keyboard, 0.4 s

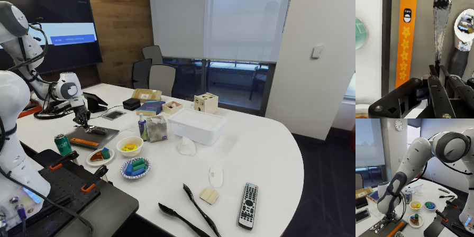R -619 537 973, 0 100 1, 26 -1 96, 10. Camera 642, -2 46 89, 100 4 0

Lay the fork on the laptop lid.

> a3 f40 w1 x9
